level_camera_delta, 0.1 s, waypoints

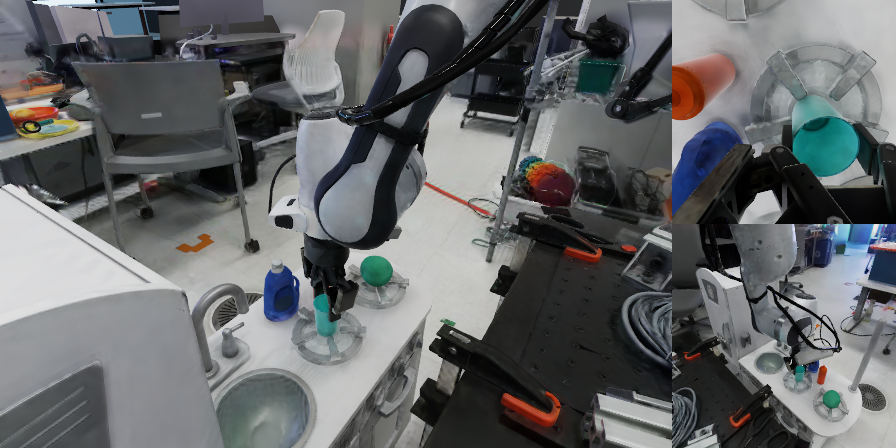R -15 485 524, -1 100 1, 52 1 -86, 49. Camera 558, 0 52 86, 100 0 0

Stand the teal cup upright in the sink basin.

R476463455499501499460
